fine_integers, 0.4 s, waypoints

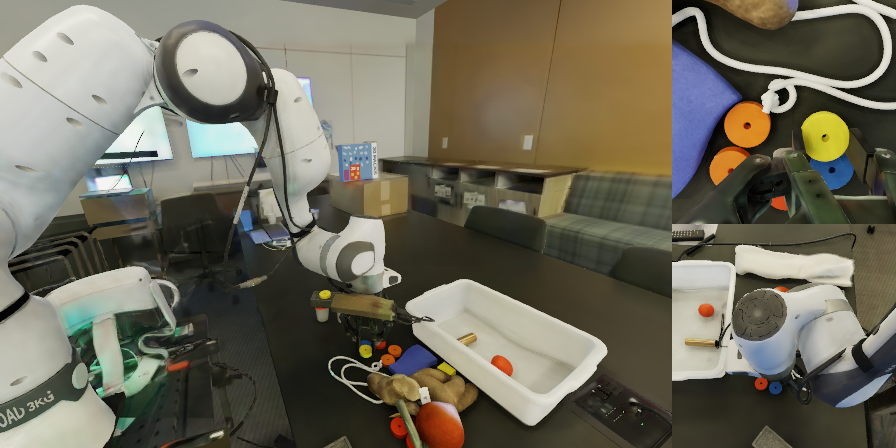R 562 78 29, -7 -7 -100, -75 67 0, 33. Camera 277 -432 553, 38 88 -30, 91 -41 -5
56164,7758,2892,12478,-27829,576,3337

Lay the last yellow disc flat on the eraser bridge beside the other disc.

55728,15642,10257,5268,-29752,348,0
